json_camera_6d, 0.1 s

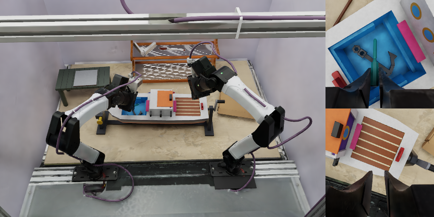R 143 -57 1265, -25 6 97, 93 -27 26, 23. L -148 -8 1371, 36 2 93, 86 39 -34, 12. Camera 1172, 0 -66 -75
{"right": {"position": [0.143, -0.057, 1.265], "rotation": [-0.273, -0.962, -0.016, 0.928, -0.267, 0.260], "gripper": 0.023}, "left": {"position": [-0.148, -0.008, 1.371], "rotation": [0.368, -0.922, -0.117, 0.858, 0.386, -0.338], "gripper": 0.012}}

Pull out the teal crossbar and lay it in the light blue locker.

{"right": {"position": [0.143, -0.057, 1.265], "rotation": [-0.273, -0.962, -0.016, 0.928, -0.267, 0.260], "gripper": 0.022}, "left": {"position": [-0.147, -0.005, 1.379], "rotation": [0.366, -0.922, -0.125, 0.859, 0.387, -0.335], "gripper": 0.000}}
